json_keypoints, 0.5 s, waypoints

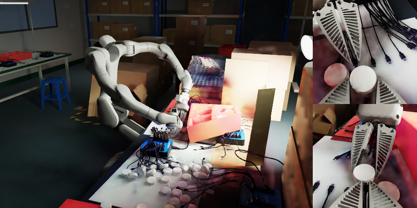R 489 29 37, -14 84 -52, 98 20 6, 8. L 479 89 26, -5 -60 -80, -98 19 -8, 46. Camera 952 -1672 845, -32 88 -34, 94 34 0
{"right": {"points": [505.6, -72.4, 99.4, 474.9, 26.1, 36.5, 502.2, 31.7, 38.1]}, "left": {"points": [484.6, 161.0, 122.2, 446.0, 95.2, 23.8, 511.1, 82.7, 29.1]}}

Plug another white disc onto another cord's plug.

{"right": {"points": [501.0, -59.7, 97.7, 473.2, 39.2, 35.0, 492.8, 43.4, 36.1]}, "left": {"points": [484.2, 161.2, 122.3, 467.8, 91.0, 25.8, 489.3, 86.9, 27.6]}}
